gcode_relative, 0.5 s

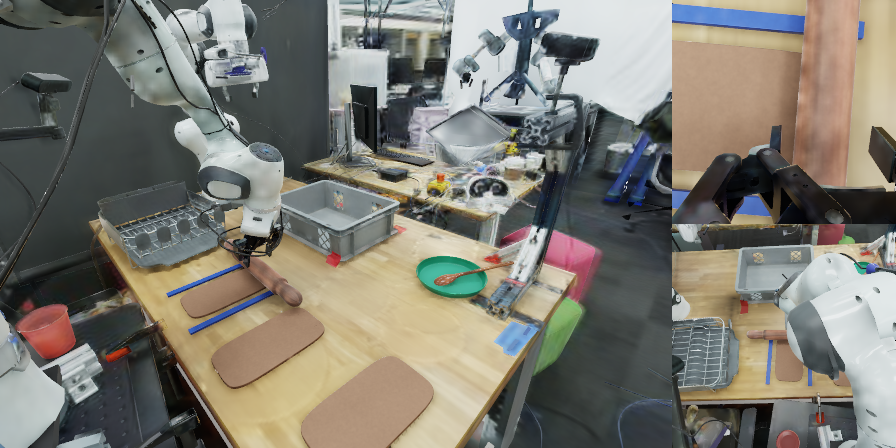R 481 256 75, -4 37 -93, 99 16 2, 68. Camera 219 -526 546, 51 75 -43, 81 -58 -5

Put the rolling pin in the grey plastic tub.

G91 G1 X0.0 Y-0.2 Z-29.1 A-0.2 B0.2 C-0.5 S68.3
